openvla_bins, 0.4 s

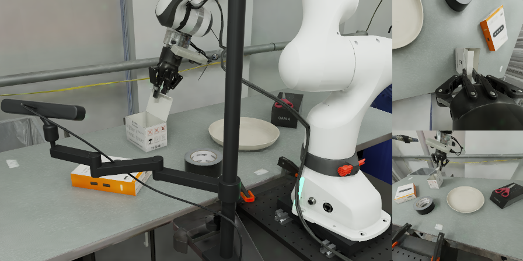R -128 -123 1356, -31 94 15, -72 -13 -68, 20. Camera 601, 0 -91 -41

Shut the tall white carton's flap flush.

128 128 128 129 128 128 0
